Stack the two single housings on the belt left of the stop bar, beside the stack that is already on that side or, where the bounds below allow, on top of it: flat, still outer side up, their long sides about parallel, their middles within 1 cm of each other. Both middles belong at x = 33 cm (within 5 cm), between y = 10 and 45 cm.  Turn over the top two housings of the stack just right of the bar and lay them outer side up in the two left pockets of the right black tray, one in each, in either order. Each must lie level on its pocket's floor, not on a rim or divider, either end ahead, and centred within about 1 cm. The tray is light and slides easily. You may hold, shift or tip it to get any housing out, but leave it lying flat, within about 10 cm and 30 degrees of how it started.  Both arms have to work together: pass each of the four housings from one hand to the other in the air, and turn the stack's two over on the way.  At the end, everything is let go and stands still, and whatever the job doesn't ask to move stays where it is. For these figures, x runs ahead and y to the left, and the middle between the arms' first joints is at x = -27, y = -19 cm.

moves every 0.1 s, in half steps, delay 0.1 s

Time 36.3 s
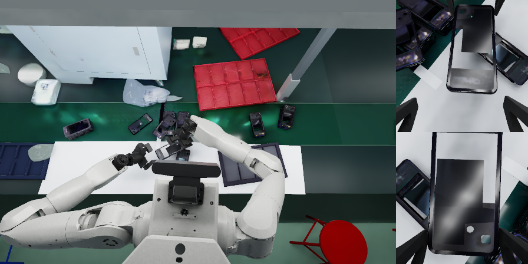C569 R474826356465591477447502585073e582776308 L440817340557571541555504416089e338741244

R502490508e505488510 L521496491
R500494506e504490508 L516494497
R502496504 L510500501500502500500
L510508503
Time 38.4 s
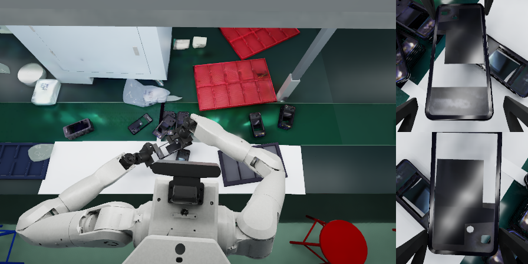C569 R474824358465591477448501585073e582774309 L448823343561570538549506413089e345754245

L502502504
hold
hold
hold
L500498500500500500475
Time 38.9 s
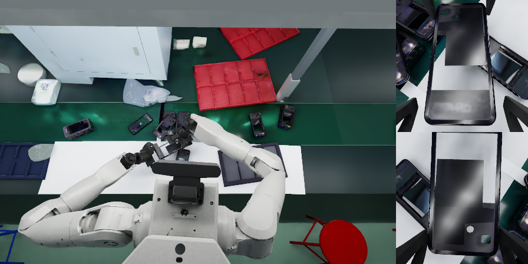C569 R474824358465591477448501585073e582774309 L449824343561570539549506413089e346756245

L500500500500500500475
L500500502500500500486
L500500500500500500492
L500500500500500500492
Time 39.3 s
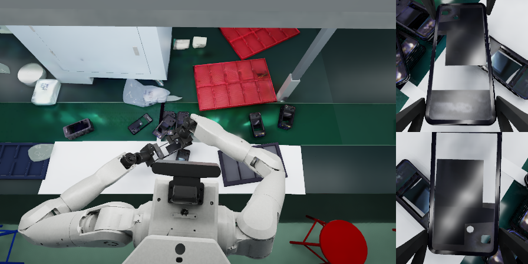C569 R474824358465591477448501585073e582774309 L449824343561570539549506413072e346756245

L500500500500500500492
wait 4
R500500500500502500517
R500500500500502500517
R500500500500500500514
hold
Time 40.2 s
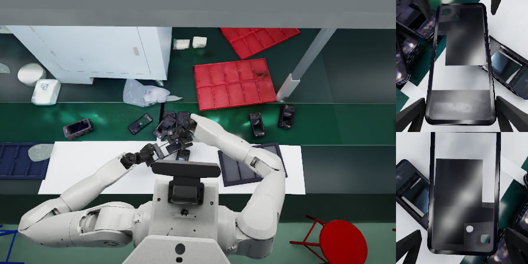C569 R474824358465591478448501586088e582774309 L449824344561570539549506413072e346756245

hold
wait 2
R512480503502500502500
R522460507506498502500
R537452508516498507500 L483496491
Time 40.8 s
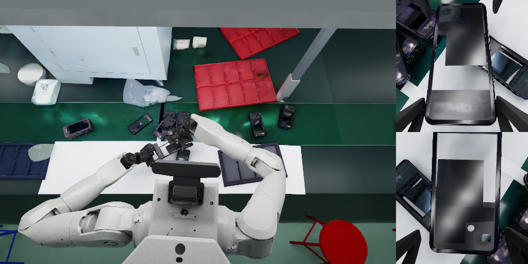C569 R474822357464591478448500585089e584774309 L449824344561570539549506413072e345755245

R543454511527498512500 L465494482502498500490
R546472501531498514500 L440500494500496500490
R547492489529496512500 L426508508496494502490
R533506480519496509500 L441508518496494502490
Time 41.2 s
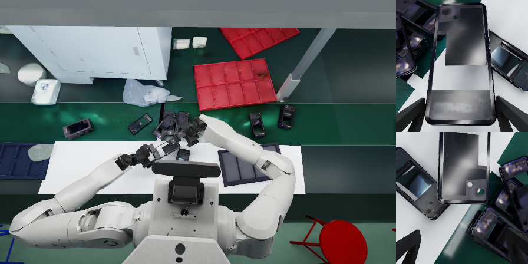C569 R481813361456590495448479583089e595771304 L442823342561569540550505414072e342749244

R527506482517498509500 L450506533
R523500491521498511500 L453504545500496500490
R525496488523496511500 L449500557500494500490
R533506486523498509500 L446498567502492500490
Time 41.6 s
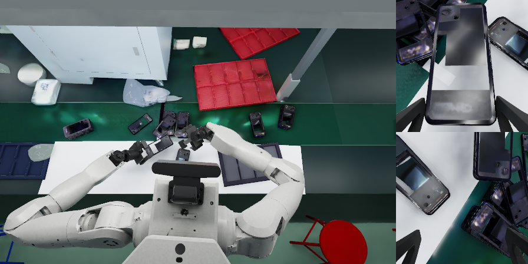C569 R486813358450586507448463577089e604771295 L432824349559570540553504415072e340745246

R531508486523498511500 L452498565500494500490
R529506484521498511500 L454498567500492500490
R529506484521496511500 L454498567502492500490e513526513
R529506486523496511500 L454498565502494498490
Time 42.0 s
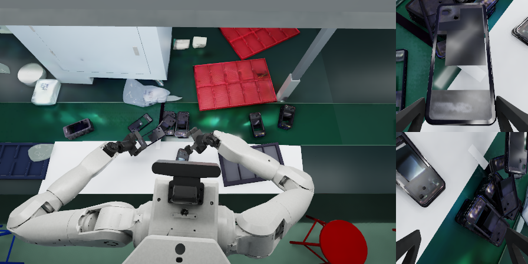C569 R491813357443579520451447569089e613769286 L422824361557570543557505418072e341747249

R529506486523498511500 L454500563500494498490
R529508486521498509500 L450500565500492500490
R527508484521498509500 L452496569502492500490
R527506486523498511500 L454500565500494500490
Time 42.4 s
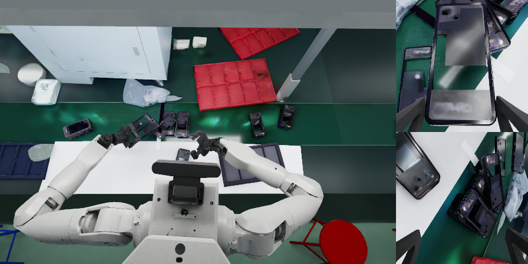C569 R496813356436570532455432558089e620767277 L412824373555570545560504420072e343752253

R529506482523496511500 L456508563500494500490
R531508482523496511500 L456512563500492500490
R527508486521498509500e523490453 L461514556500494500490
R529508484523498511500e521490451 L471532546500494500490
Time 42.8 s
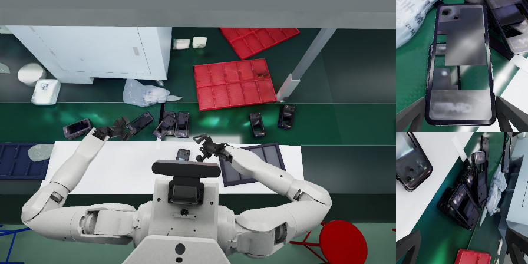C569 R501813355430558542460419544089e626764268 L403827384553571547564504423072e346756258

R531508480529496514500 L474550542
R525512480519496509500 L488540527
R533518482516498507500 L497538514498496498490
R533506488527498512500 L503536510
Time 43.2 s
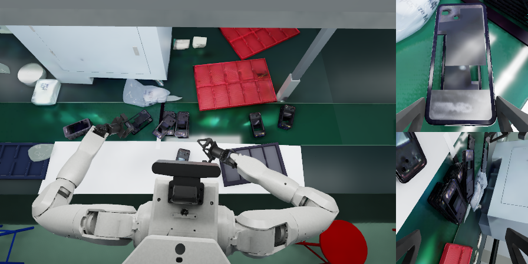C569 R505813352425543550467410528089e630761260 L399835390551571548566504425072e351762263

R535504486533496516500 L496536508
R543518481531496514500 L498532506502498500490e520526499
R541518482531498514500 L502516502e514518497
R535514482529498512500 L506506500
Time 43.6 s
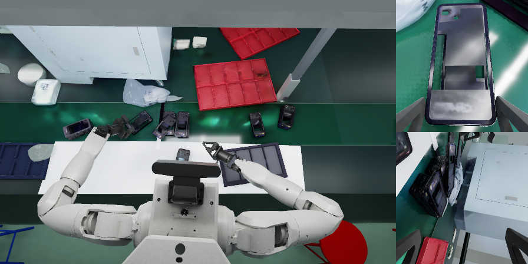C569 R511811351419520555478403504089e632759255 L397842392550572549567504426072e354766264

R521512487516498507500
R515514489512498505500
R513510489514498507500
R511512489514500507500
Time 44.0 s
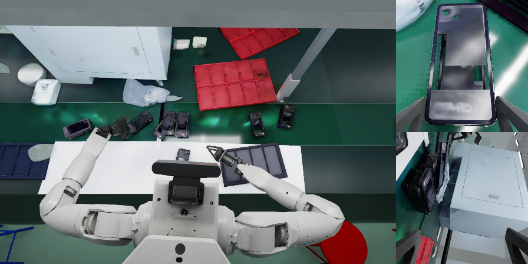C569 R516812348417507556485402489089e632760252 L399842392551571549567504425072e355767264

R508516492506500504500
R506508492508498506500
R508502494512498507500
R508504496510500503500
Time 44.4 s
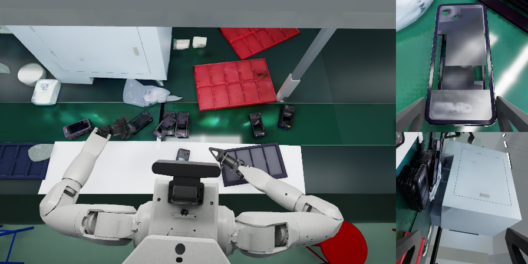C569 R518813347417499555489402481089e632761251 L398842392551571549567504426072e355767264

R508506496506500502500
R506502496506498504500
R504502496
R502506498
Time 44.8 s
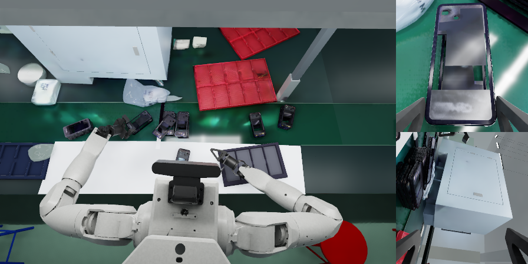C569 R520813346417494555491403476089e631761251 L398842392551571549567504426072e355767264

R498502498
hold
Re496508492
Re496508492
R498504496
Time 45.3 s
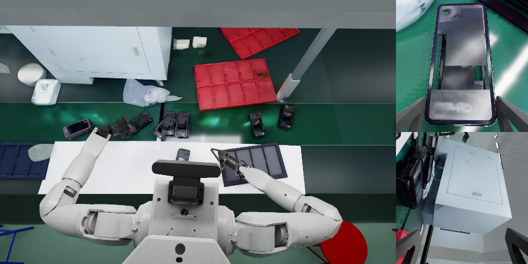C569 R520813347417493555491404475089e631762250 L398842392551571549567504426072e355767264

R498504496
hold
R502498504
hold
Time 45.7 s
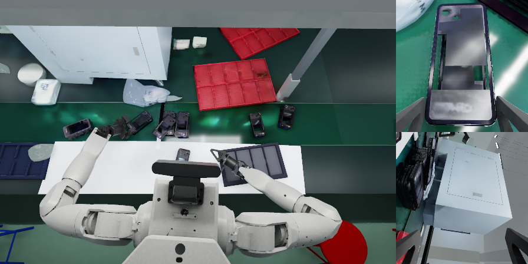C569 R520814346417493555492403476089e631762250 L398842392551571549567504426072e355767264

hold
hold
hold
hold
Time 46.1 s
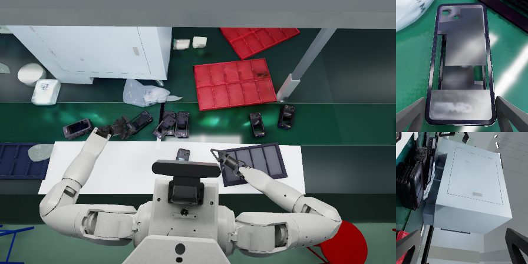C569 R520814346417494555492403476089e631762250 L398842392551571549567504426072e355767264

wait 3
L500514498
L502524498
L502528498
L506528498
L508518500
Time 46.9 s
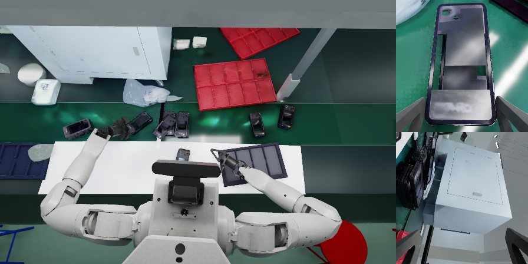C569 R520814346417494555492403476089e631762250 L397845391550571549567504426072e356768264

L506512502
L504512502
L502516502
L506520500
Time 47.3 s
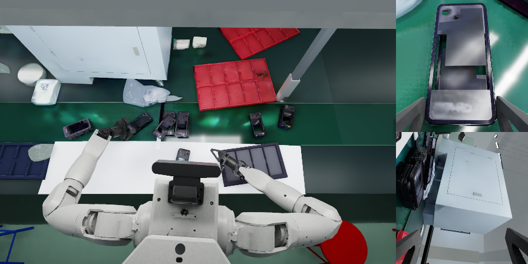C569 R520814346417494555492403476089e631762250 L397848391551571549567504426072e357769264

L506514500
L506506502
L504502502
hold
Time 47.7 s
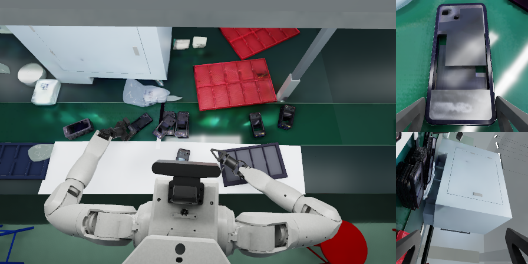C569 R520814346417494555492403476089e631762250 L398850391551571549567504426072e358771264

hold
hold
hold
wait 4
L500500500500500498518
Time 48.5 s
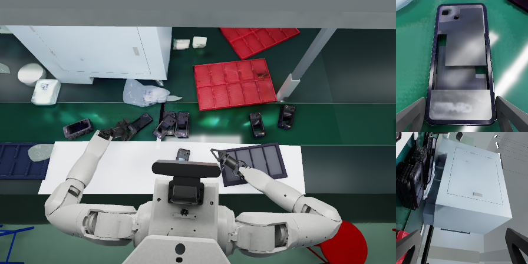C569 R520814346417494555492403476089e631762250 L398850391551571549567504426072e358771264

L500500500500500498518
L500500500498500500514
hold
hold
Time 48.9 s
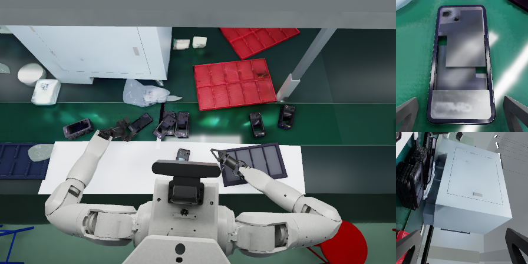C569 R520814346417494555492403476089e631762250 L398850391551571549567503426089e358771264

hold
hold
L494478494500498500500
L487456489498496502500
L511432483496492504500
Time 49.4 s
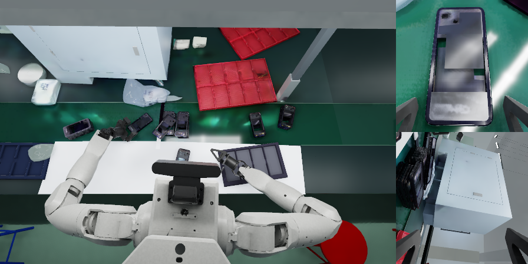C569 R520814346417494555492403476089e631762250 L399848391551571548567502426089e357770264

L527422484496490508500
L561434486496494504500
L571456486496496502500
L571470488494494502500
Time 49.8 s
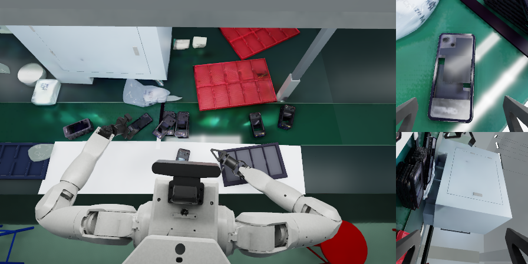C569 R520814346417494555492403476089e631762250 L405834389545574550571504430089e353765261

L550480491
L552474495498496500500
L556470497498494502500
L570466496498494502500
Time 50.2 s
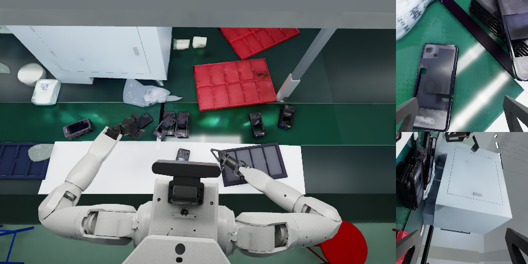C569 R520814346417494555492403476089e631762250 L415831387541577549574503433089e355768260

L558470499
L554472501498496500500
L554472497496492504500
L568462498498492504500
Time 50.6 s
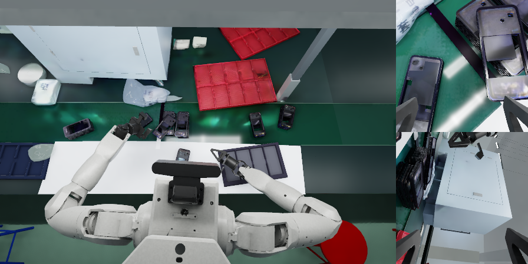C569 R520814346417494555492403476089e631762250 L425826386537579549577503436089e359772261

L558470499e513510517
L554480499498498498500e511506521
L540484500496496502500
L542476506500494504500
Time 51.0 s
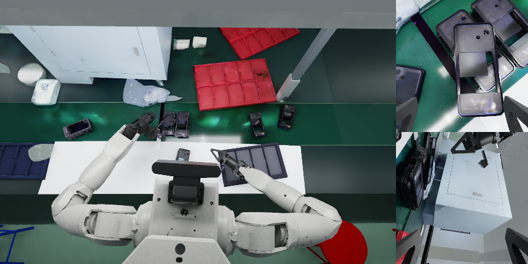C569 R520814346417494555492403476089e631762250 L437822384535581548579502438089e363776264

L548478503
L536500500498496500500e505500520
L522516499e495490522
L506516506498496504500
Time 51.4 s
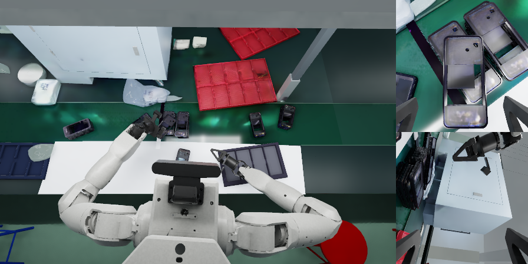C569 R520814346417494555492403476089e631762250 L446821384534581548580501440089e367779267

L499506512502494504500
L504504506e489486519
L508508500e481476521
L498508502
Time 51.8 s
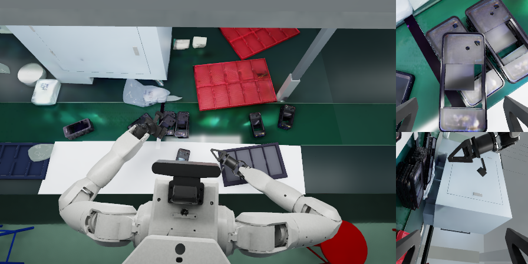C569 R520814346417494555492403476089e631762250 L448824383532582548582501442089e367778269

L483502513504498504500
L492508506
L498510500e479474519
L498506502e479474519
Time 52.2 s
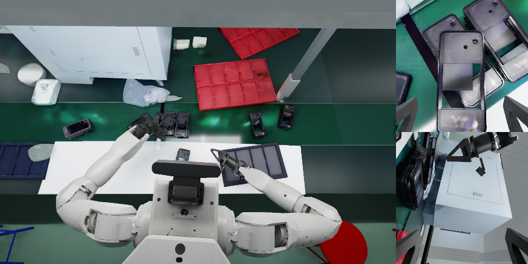C569 R520814346417494555492403476089e631762250 L447825384532582549582502443089e365776271

L490496505
L481484521504496506500
L494494506
hold
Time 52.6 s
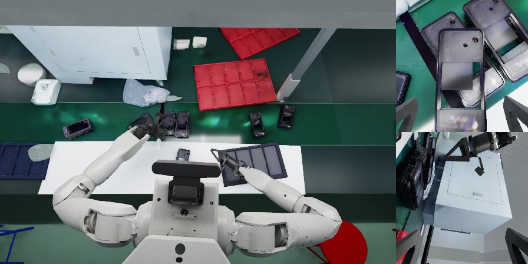C569 R520814346417494555492403476089e631762250 L447826384531582548582503443089e363773273

hold
hold
L500518498
L500534496502502498500
L498532496e488486507
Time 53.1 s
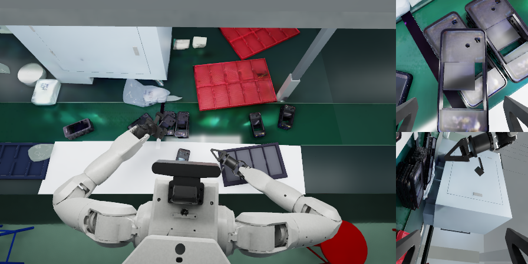C569 R520814346417494555492403476089e631762250 L446827385531582549582503443089e363773273

L500532492e487482511
L494522500
L489508517
L493510510
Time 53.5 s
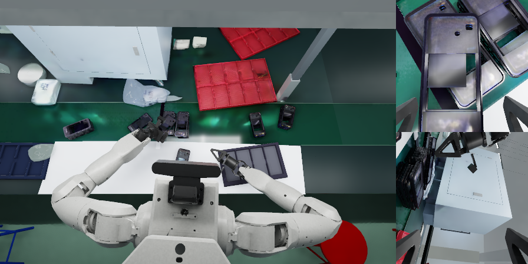C569 R520814346417494555492403476089e631762250 L447833383533582548581502442089e361772274

L498514502e493488512
L500516500e491484515
L496514502
L491506513
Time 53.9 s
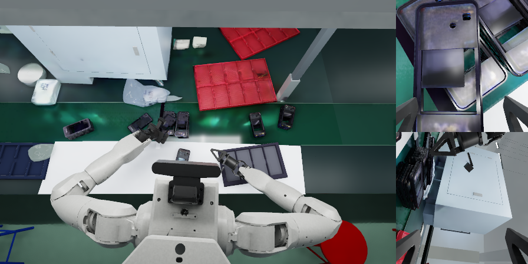C569 R520814346417494555492403476089e631762250 L448837382533582547581501442089e361770275

L494504508
hold
Le494490508
Le494490508
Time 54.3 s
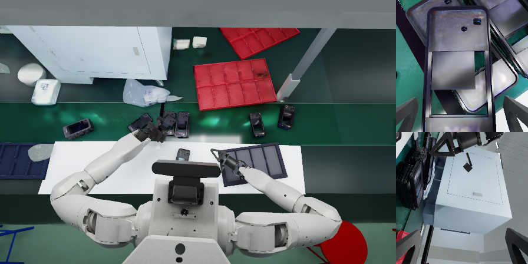C569 R520814346417494555492403476089e631762250 L447838383532581548582502442089e361770276

L498498502
L496496504
hold
hold
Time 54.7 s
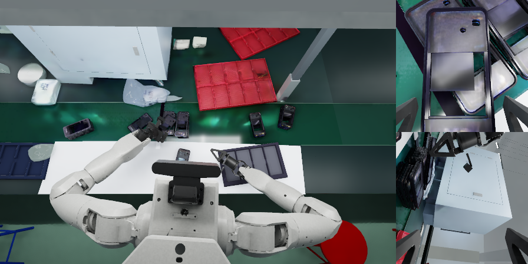C569 R520814346417494555492403476089e631762250 L447838384532581548582502442089e360769277

hold
hold
hold
hold
L500500500500500500475
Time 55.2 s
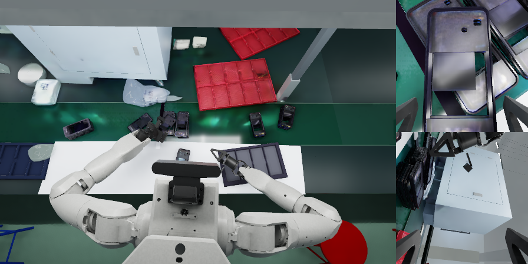C569 R520814346417494555492403476089e631762250 L447838384532581549582503442089e360769277

L500500500500500500475
L500500500500500500486
L500500500500500500492
L500500500500500500492
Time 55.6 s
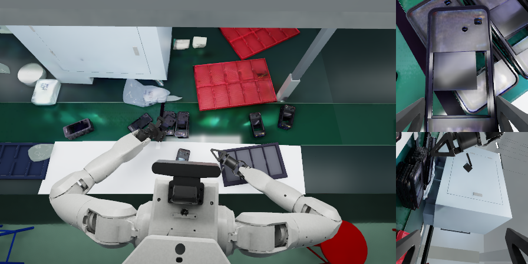C569 R520814346417494555492403476089e630763250 L447838384532581549582503442073e360769277

L500500500500500500492
R481498513 L502476500500500496490
R464494528 L504450500498500492490
R448492535 L515438491493500482490
R446486537 L525440488492500474490
R456490529 L537460476488500467490e484482495
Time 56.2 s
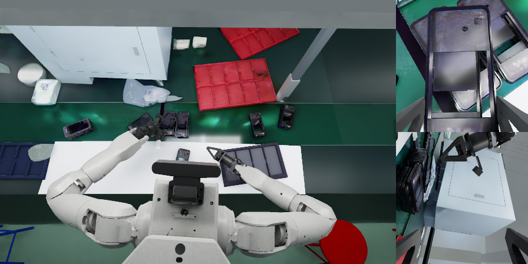C569 R513814350417494555491403477089e627766252 L449828383539579547582494443072e358767277

R469494522 L544478465486500465490e488488493
R485496513 L546488463486502465490
R496498508 L546486469488500465490
R502498506 L548488469486500465490
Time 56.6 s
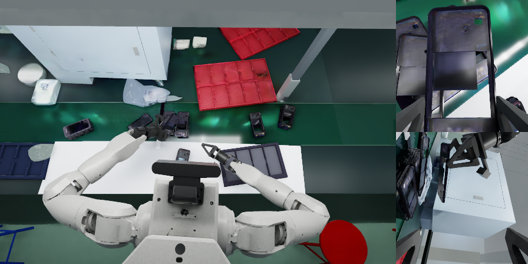C569 R507813353417493555492403476089e624770255 L457823378558571540577469444072e356765275

R502498504 L548492467486500465490
L554494465486500463490
L552496467486498463490
L548496467486498463490
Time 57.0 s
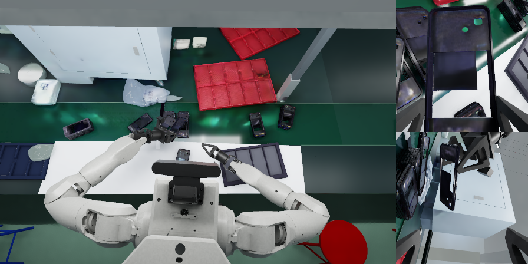C569 R508813353417493555492403476089e624770255 L467820372574558534566445448072e357768272

L548494469488500463490
L548494469488500465490
L548492469486498465490
L550490469486498463490
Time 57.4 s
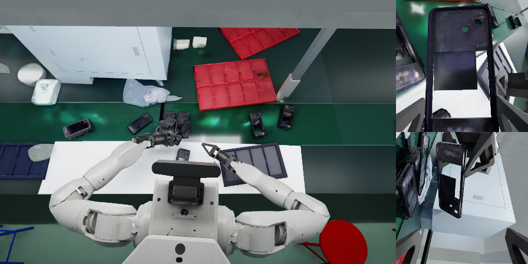C569 R508813354417493555492403476089e624770255 L476818366587540530550426454072e361773268

L550492469486500461490
L548494471486500463490
L550492471486500463490e544546469
L550492469486500465490e548546467
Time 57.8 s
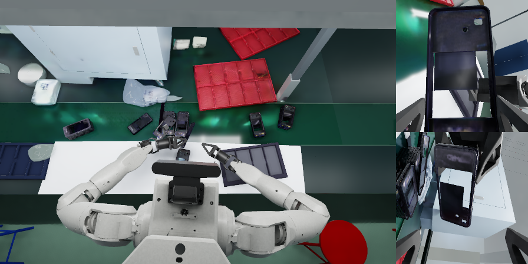C569 R508813354417493555492403476089e624770255 L485816360594519527528412462072e367779264

L548494469486498465490
L531498478491500479490
L523504483493500484490
L521502485493500484490
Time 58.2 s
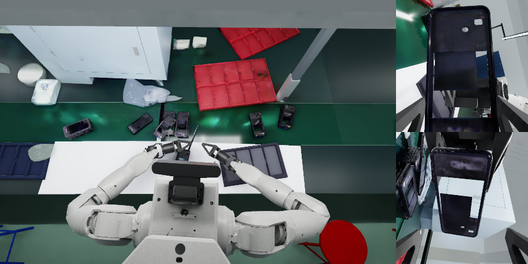C569 R508813354417493555492403476089e624770255 L493815355596502527510406469072e374786259

L519502487493498484490
L519504487495498488490
L515500489495500488490
L515498489495500488490
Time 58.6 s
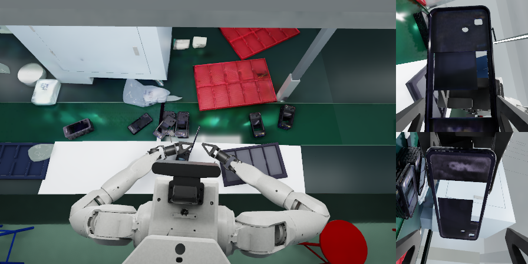C569 R508813354417493555492403476089e624770255 L495815354596495527503404472072e377788258

L515498491495500488490
L513498489498500492490
L512500491498500492490
L512498491498500492490
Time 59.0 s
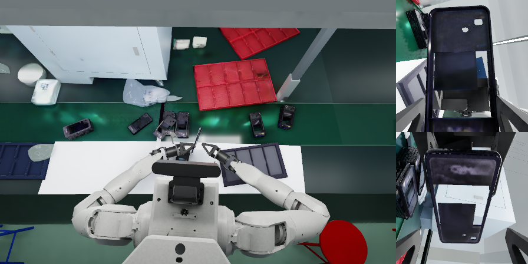C569 R508813354417493555492403476089e624770255 L498814352596489528497404474072e379790257

L510498495498500494490
L508500496
L502500496
hold
